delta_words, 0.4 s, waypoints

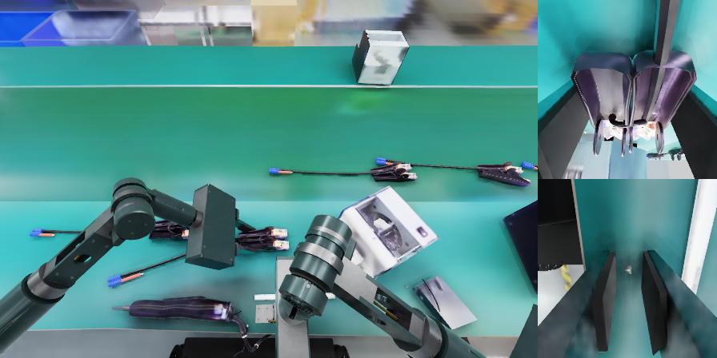R 30 536 37, -1 100 0, 1 0 100, 15. L -49 535 194, 58 82 3, -7 1 100, 46. Camera 552, 0 82 57, 100 0 0

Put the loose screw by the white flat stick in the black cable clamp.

R down 4 close 6 L right 0 tipaway 0 close 5
